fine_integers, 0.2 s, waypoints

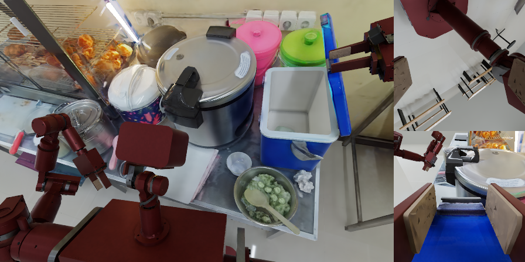R 640 -365 497, 7 92 -38, 100 -8 -3, 38. L 389 345 128, -61 -47 -64, 1 -81 59, 74. Base. Head -10 66. Camera 229 -158 841, 50 20 -84, 15 -98 -15
63973,-36523,49667,-15661,-14141,-10249,3788,38948,34503,12776,23956,-2560,-8125,7391,0,0,0,-1740,11496

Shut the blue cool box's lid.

64058,-35466,49210,-15996,-14487,-9876,3156,38983,34463,12811,23897,-2438,-8057,7393,-1,0,0,-1730,11496
